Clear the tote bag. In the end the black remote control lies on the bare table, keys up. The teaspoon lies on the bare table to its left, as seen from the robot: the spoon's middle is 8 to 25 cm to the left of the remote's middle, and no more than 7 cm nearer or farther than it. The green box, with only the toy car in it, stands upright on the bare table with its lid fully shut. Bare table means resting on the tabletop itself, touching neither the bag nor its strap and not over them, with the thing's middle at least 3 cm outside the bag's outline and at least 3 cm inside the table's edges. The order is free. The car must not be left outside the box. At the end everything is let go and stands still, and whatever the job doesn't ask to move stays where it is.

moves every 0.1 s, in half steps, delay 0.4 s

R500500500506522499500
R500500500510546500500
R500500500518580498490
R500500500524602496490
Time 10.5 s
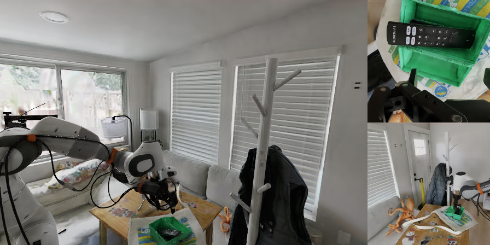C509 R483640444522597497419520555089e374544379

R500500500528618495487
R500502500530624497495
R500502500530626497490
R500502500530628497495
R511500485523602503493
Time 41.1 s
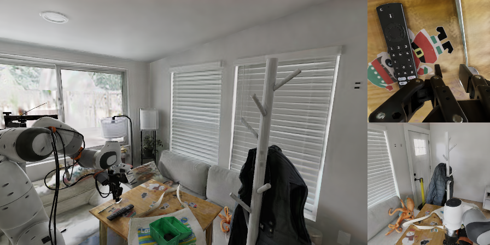C509 R408655493503600501433502574031e369544387

R551474445500540508500
R544476450500536508500
R548476450502536508500
R551476447502540508500
R544478450502536508500
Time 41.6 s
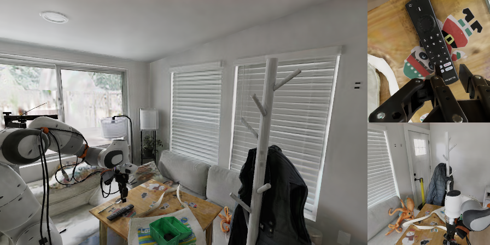C509 R420652485503600500453502588031e368544384

R549478447499536506505
R553480446499538506505
R546482452499534506500
R552480451499536506500
R557480447499538506500
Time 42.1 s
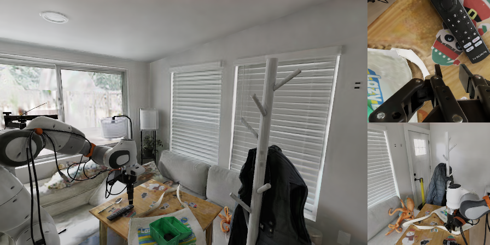C509 R433649477503600501475500597032e366545382

R552480452499534504500
R558478451499536504500
R563478452499538504500
R556478458499534506500
R560480457498534507500
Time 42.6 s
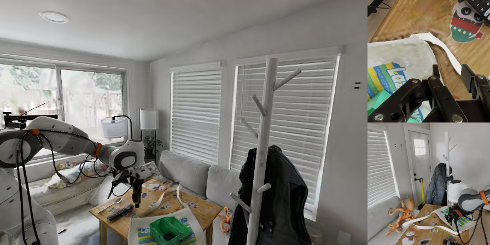C509 R445647468502600501499499600036e366545382

R565482456498538507500
R559486463498534507500
R565488462498536509500
R569490461498538509500
R561492465498534509500
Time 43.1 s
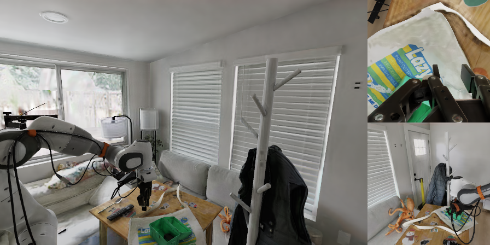C509 R457645459503600501523498597036e367544383

R567494461500534508500
R571494460500538508500
R563494464500534508500
R562496467500532508500
R557498470498530509500
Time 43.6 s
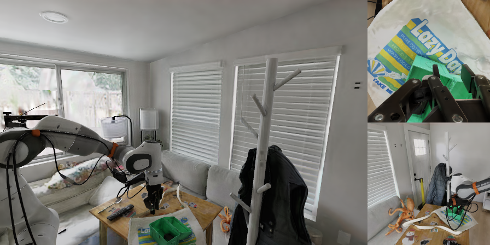C509 R470644451503600501545498589036e372544386

R551498473498528507500
R544500479498524507500
R530498487499516506500
R522504491499512506505
R519508491499510506505
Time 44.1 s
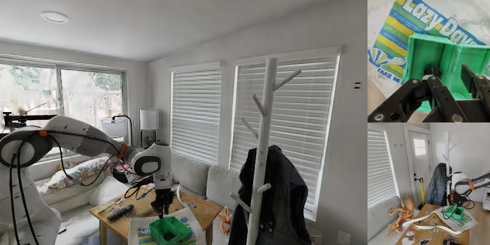C509 R481644444503600501563497578036e377544388

R517510492499510506500
R517512494499508506500
R519512495499508504500
R519512495501508504500
R520510497501508504500
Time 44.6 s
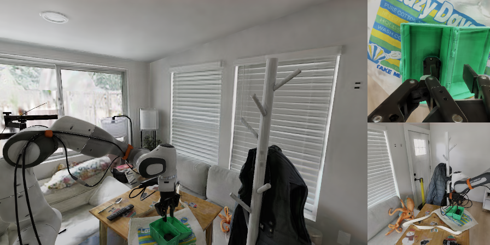C509 R485646441502600500570498572041e381544389

R518506498500506502500
R515502501
R513500501
R511498502
R509498502
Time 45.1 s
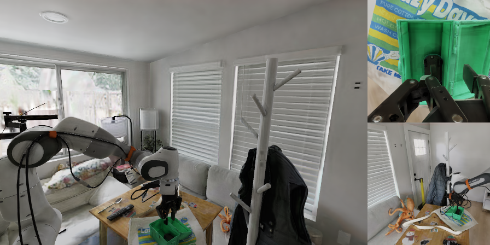C509 R487648440501600500573499568041e383544390

R507498502
R505500503
hold
R497500503
R494498501
